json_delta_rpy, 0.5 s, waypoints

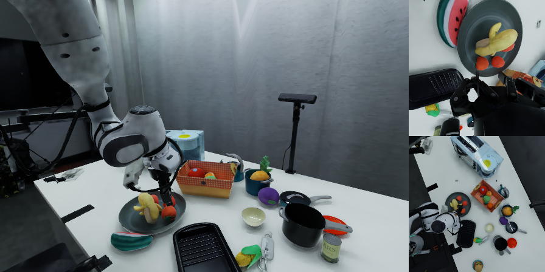R 487 111 106, 26 15 -95, 56 78 28, 62. Camera 110 -418 499, 71 65 -27, 66 -75 -5

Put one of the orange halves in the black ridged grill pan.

{"arm": {"position": {"x": 192.1, "y": -12.6, "z": 49.1}, "rotation": {"roll": -17.2, "pitch": 15.5, "yaw": -0.4}, "grip": 0.69}}
